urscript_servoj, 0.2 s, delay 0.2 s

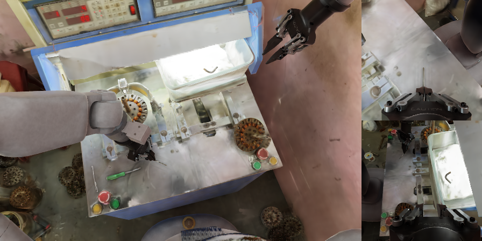R joints -90 -50 58 77 70 -5 -84, 484 -227 328, -3 43 -90, 100 7 0, 28. L joints 105 65 -52 -113 -58 -5 37, 333 97 47, -18 -30 -94, -86 51 0, 3. Camera 120 35 845, 39 -5 -92, -12 -99 0
servoj([-1.5780, -0.8764, 1.0116, 1.3409, 1.2222, -0.0860, -1.4597]) # right
rq_move(185) # right
servoj([1.8400, 1.1354, -0.9049, -1.9708, -1.0193, -0.0844, 0.6407]) # left
rq_move(248) # left

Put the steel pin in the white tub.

servoj([-1.5766, -0.8760, 1.0116, 1.3409, 1.2233, -0.0861, -1.4613]) # right
rq_move(186) # right
servoj([1.7891, 1.1190, -0.9188, -1.9858, -1.0855, -0.0437, 0.6623]) # left
rq_move(255) # left
